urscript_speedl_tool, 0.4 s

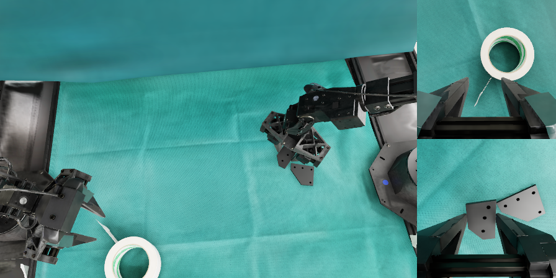R 179 735 303, 1 100 0, 79 -1 -62, 34. L -219 606 105, 55 83 -13, -24 0 -97, 37. Camera 780, -2 91 42, 100 2 0

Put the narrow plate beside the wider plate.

speedl(in_tool([-0.063, 0.098, -0.002, 0.00, -0.01, -0.22]), a=5) # right
rq_move(255) # right
speedl(in_tool([0.000, 0.000, 0.000, 0.00, 0.00, 0.00]), a=5) # left
rq_move(113) # left
